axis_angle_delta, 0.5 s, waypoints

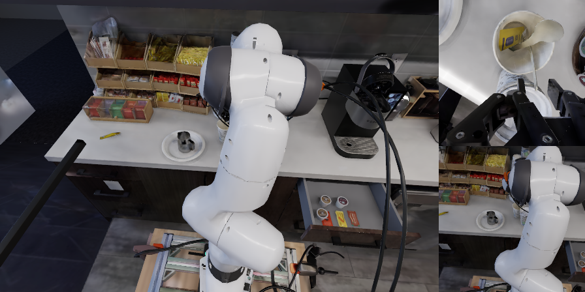R 585 32 162, 5 -9 -100, 66 -74 10, 35. Camera -204 2 852, 67 8 -74, 12 -99 0

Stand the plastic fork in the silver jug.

position: 0.8 0.1 -2.2; rotation: 0.26 -0.96 0.15 1.3; gripper: 3.5
